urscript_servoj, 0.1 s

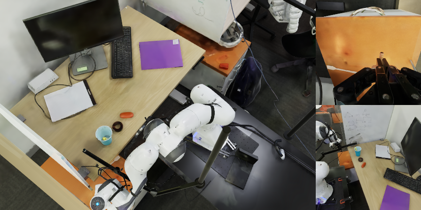R joints 85 66 -8 -76 -8 133 83, 180 656 -81, 20 -18 -96, -2 98 -18, 7. Camera -263 709 1733, 31 -34 -89, -75 -66 0
servoj([1.4796, 1.1538, -0.1429, -1.3205, -0.1382, 2.3169, 1.4500])
rq_move(235)

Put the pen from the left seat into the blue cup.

servoj([1.4299, 0.8531, -0.0887, -1.5850, -0.0989, 2.2970, 1.3778])
rq_move(255)
